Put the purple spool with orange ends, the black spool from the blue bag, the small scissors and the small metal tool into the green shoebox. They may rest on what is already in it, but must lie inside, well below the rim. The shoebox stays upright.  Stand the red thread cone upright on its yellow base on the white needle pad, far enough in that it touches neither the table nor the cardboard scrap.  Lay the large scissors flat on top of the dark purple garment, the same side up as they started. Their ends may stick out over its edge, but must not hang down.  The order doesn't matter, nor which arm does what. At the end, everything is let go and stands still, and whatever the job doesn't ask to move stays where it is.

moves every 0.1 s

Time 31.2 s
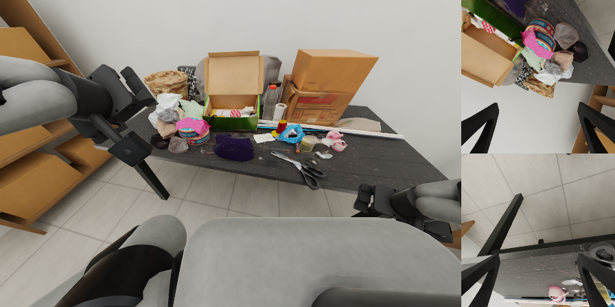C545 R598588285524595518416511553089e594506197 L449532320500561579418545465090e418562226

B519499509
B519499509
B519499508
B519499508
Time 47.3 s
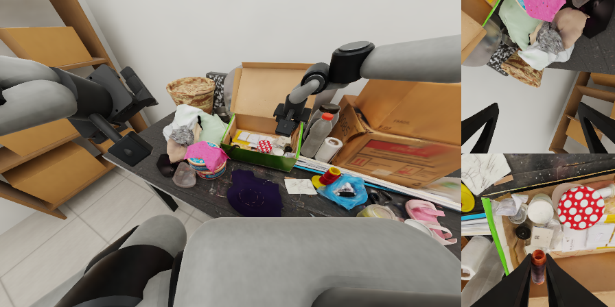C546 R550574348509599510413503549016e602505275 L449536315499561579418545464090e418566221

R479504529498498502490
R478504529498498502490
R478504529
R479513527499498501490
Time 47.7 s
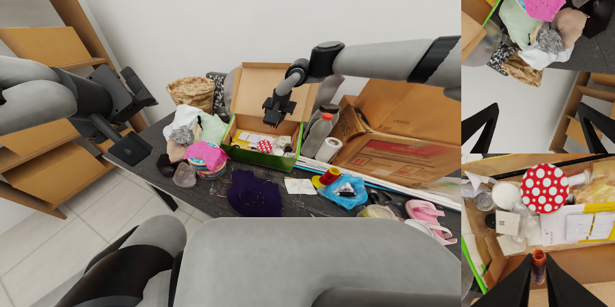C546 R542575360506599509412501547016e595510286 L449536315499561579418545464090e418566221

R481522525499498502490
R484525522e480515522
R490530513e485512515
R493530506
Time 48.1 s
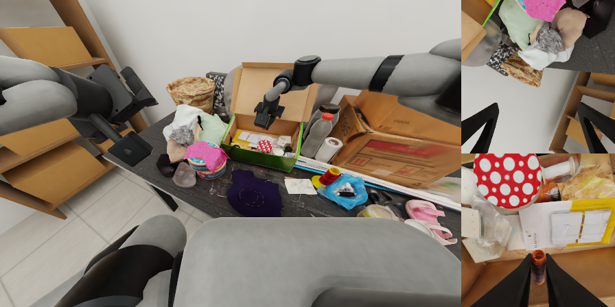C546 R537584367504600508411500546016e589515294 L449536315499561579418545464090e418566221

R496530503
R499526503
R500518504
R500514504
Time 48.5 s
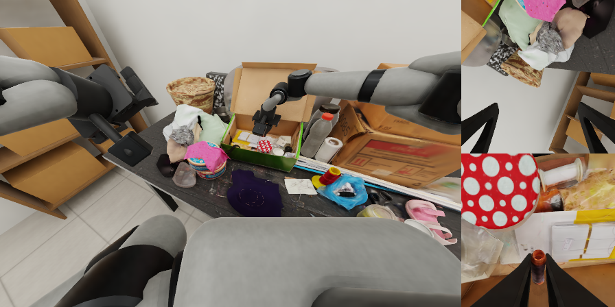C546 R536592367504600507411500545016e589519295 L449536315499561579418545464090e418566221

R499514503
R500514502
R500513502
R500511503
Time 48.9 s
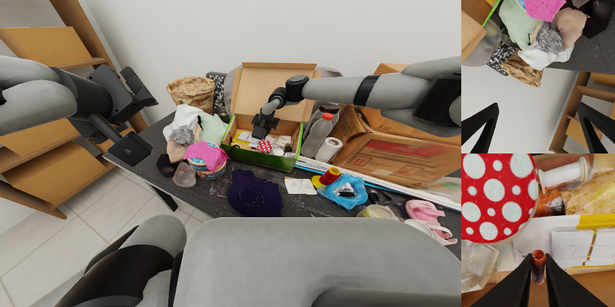C546 R536596367504600507411500545016e588520296 L449536315499561579418545464090e418566221

R500511503
R500511503
R500510502
R500507502
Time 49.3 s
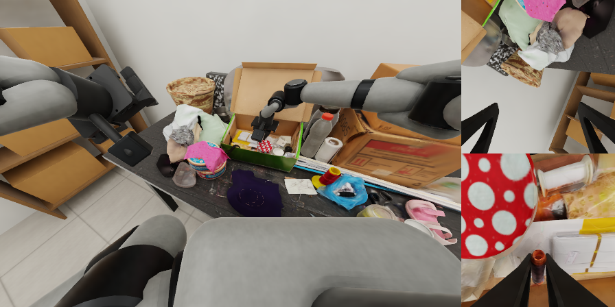C546 R536599367504600507411500545016e588522297 L449536315499561579418545464090e418566221

R500504503
R500503503
R500503503
R500503503
R500503503
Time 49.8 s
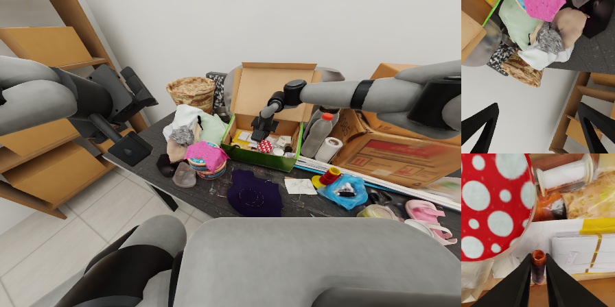C546 R536599367504600507411500545016e588522297 L449536315499561579418545464090e418566221

R501502502
R501502501
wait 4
R500501500500499500514
R500501500500499500512
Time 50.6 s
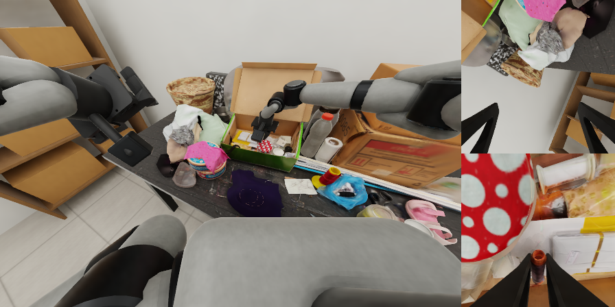C546 R536599368504600508411500546022e588522297 L449536315499561579418545464090e418566221

R500501500499500500510
hold
hold
R499501498
R499487499
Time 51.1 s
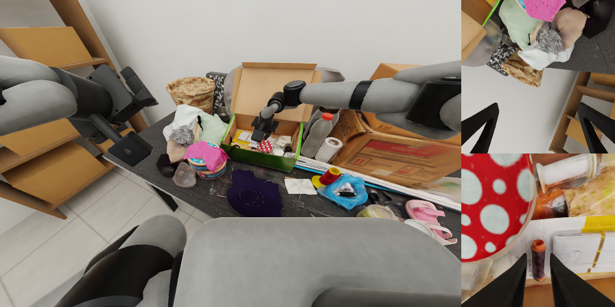C546 R536600367504600507411501546026e588521297 L449536315499561579418545464090e418566221

R499473499
R501454501
R502442502
R511449495502504500536
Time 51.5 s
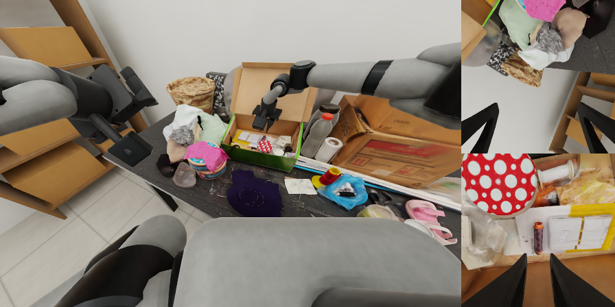C546 R536583366503600506411500546034e589515294 L449536315499561579418545464090e418566221

R519461487501508500536
R528478481500513500521
R533490479500517500500
R524496484500513500500
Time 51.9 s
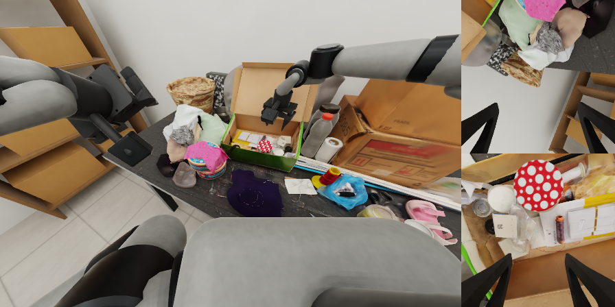C546 R545576359504600505420501560061e595507284 L449536315499561579418545464090e418566221

R522495485501512501500
R525496480501513501500
R525498482500512501500e510487474
R527496484501514501500e509488473
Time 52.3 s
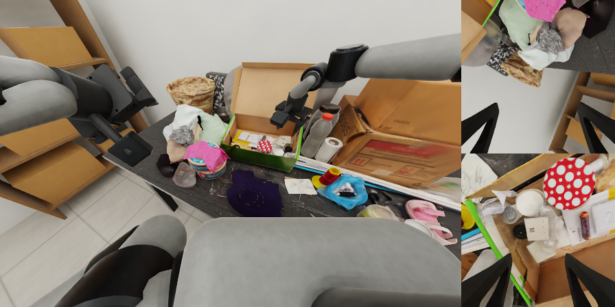C546 R554576351504600503431500572061e600503275 L449536315499561579418545464090e418566221

R526495481501515501500
R523495482501512501500
R525497483501513501500
R526498479500515501500
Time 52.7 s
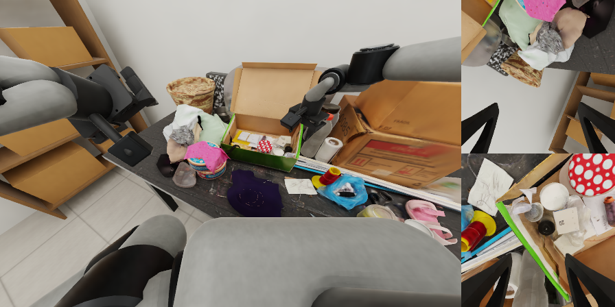C546 R563575343503600502445500583061e604501265 L449536315499561579418545464090e418566221

R523498482500513501500
R524497483501513501500
R525499479501514501500
R524499481500513501500
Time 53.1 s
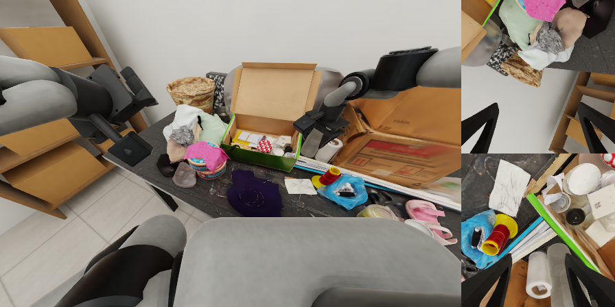C546 R572576335503600501458501591061e607499255 L449536315499561579418545464090e418566221

R524500482501513501500
R525501479501514501500
R523502481500513502500
R522501484501513501500
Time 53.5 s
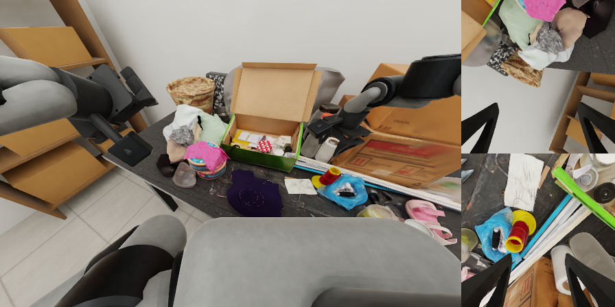C546 R581577328501600499475501597061e609500245 L449536315499561579418545464090e418566221

R519502484501512501500
R518503484500510501500
R515501489501508501500
R510505492501506500500
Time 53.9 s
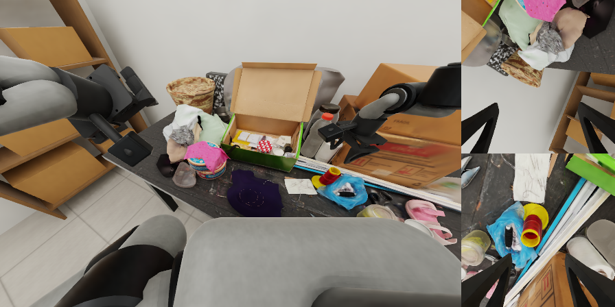C546 R588578322500600499488501599061e610501238 L449536315499561579418545464090e418566221

R506507495501505500500
R505508497501503500500
R505507497501503500500
R505507496
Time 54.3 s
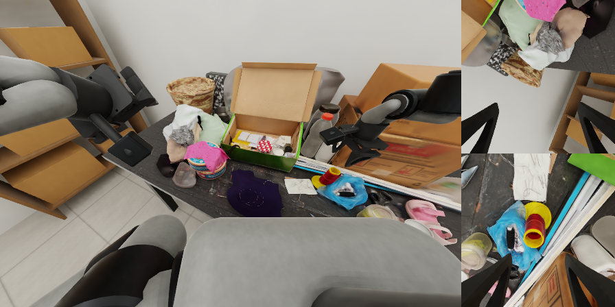C546 R590580320500600500492500600061e610501236 L449536315499561579418545464090e418566221

R505507497500503500500
R505508497
R504507497
R504505498
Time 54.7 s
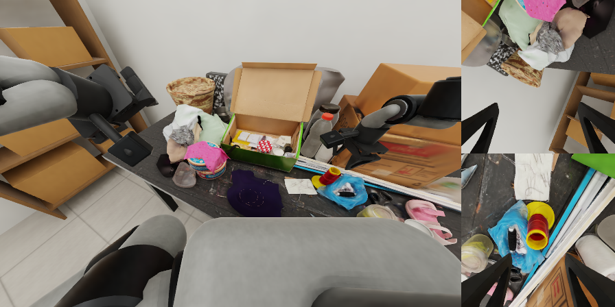C546 R591583319500600499494501600061e610502236 L449536315499561579418545464090e418566221

R503502500
R502502500
R502502500
R502501500
R502501499
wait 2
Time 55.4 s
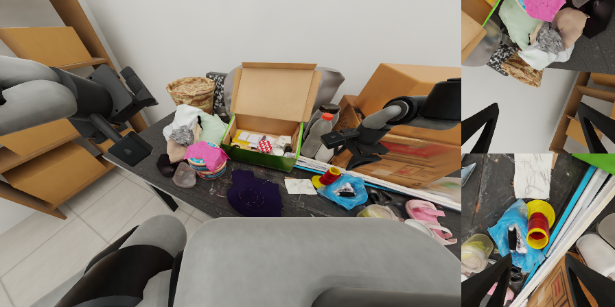C546 R592583319500600499495501600061e610502235 L449536315499561579418545464090e418566221

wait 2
R500512500
R499523500
R499520498
R498516499
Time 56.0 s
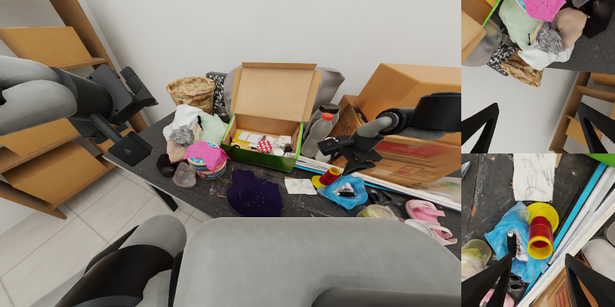C546 R592589318500600500495500600061e611502238 L449536315499561579418545464090e418566221

R499515501
R499517501
R499515500
R500510501
